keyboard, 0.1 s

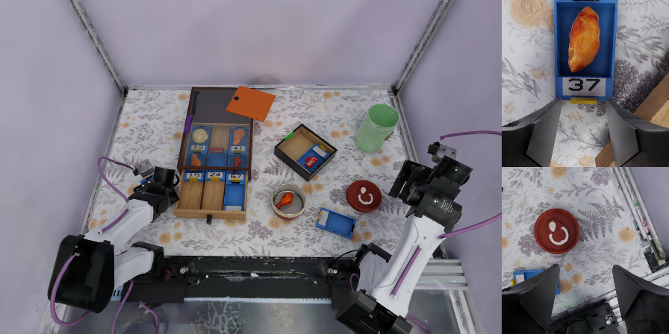R 412 750 343, 30 72 63, 90 0 -43, 64. L -321 930 404, -37 76 54, 83 1 56, 53. Camera 966, -2 87 49, 100 2 0

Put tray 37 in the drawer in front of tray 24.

L> x3
